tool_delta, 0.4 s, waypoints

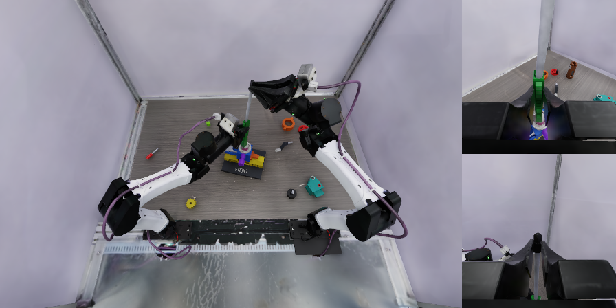R 55 445 465, -82 -46 34, 43 -10 90, 15. L 30 659 481, 70 -7 71, 71 1 -70, 16. Camera 956, -3 87 49, 100 3 0

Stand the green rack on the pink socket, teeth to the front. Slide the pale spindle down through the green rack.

R495501502501497502485 L503500500501503499484
